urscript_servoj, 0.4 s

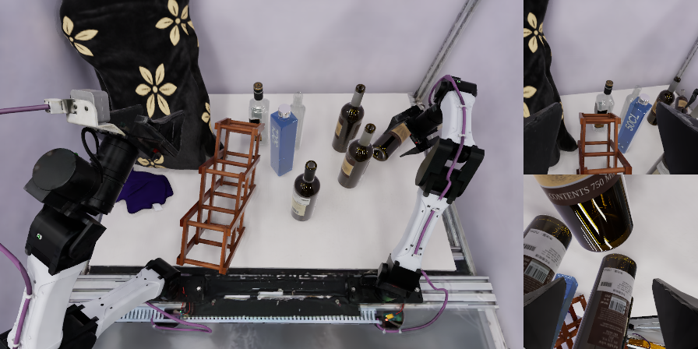R joints -21 137 131 -83 -16 39, 437 -393 120, 13 26 -96, -84 -49 -24, 84. L joints -33 47 88 -31 -15 -8, 213 214 538, 94 -30 16, -33 -93 19, 84. Camera -160 12 968, 49 3 -87, 1 -100 -3
servoj([-0.3618, 2.3851, 2.2894, -1.4426, -0.2758, 0.6759]) # right
rq_move(1) # right
servoj([-0.5729, 0.8235, 1.5355, -0.5450, -0.2614, -0.1474]) # left
rq_move(0) # left

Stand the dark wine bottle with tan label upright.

servoj([-0.3297, 2.4422, 2.4317, -1.3705, -0.1448, 0.5443]) # right
rq_move(0) # right
